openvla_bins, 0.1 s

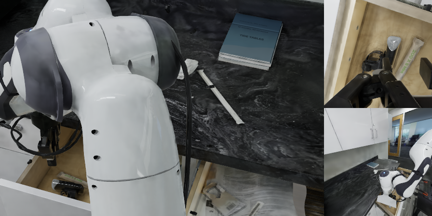R -269 119 1222, 0 81 59, 1 -59 81, 40. Camera 871, 0 -74 -67

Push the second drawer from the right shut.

130 139 115 130 112 112 116
